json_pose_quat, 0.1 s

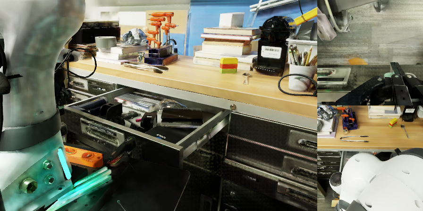R 282 213 271, 1 -1 -100, 23 97 -1, 0. Camera -294 -398 584, 86 37 -35, 40 -92 0
{"arm": {"position": [0.282, 0.213, 0.271], "rotation": [0.006, 0.114, 0.993, -0.005], "gripper": 0.000}}

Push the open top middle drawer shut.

{"arm": {"position": [0.288, 0.224, 0.254], "rotation": [0.003, 0.115, 0.993, -0.002]}}
